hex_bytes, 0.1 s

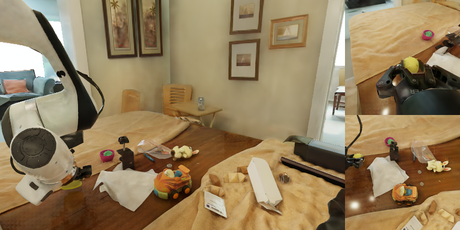R -324 374 603, -23 64 73, 95 0 30, 54. Camera 417, 0 27 96, 100 1 0

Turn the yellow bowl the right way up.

800800800800800800D77
